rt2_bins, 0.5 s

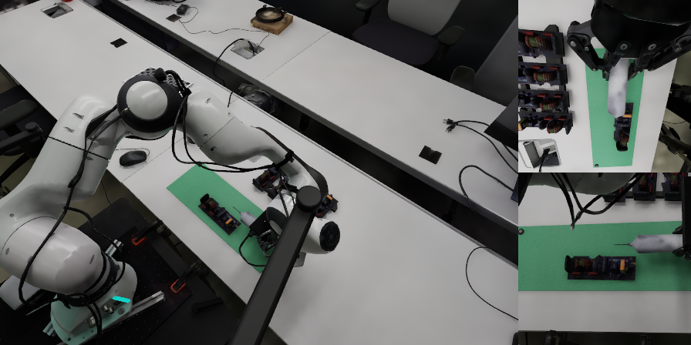R 435 -185 71, -2 57 -82, -100 -1 2, 42. Camera 145 -435 977, 41 39 -82, 69 -73 0

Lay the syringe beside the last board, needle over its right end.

0 109 105 117 128 128 128 249
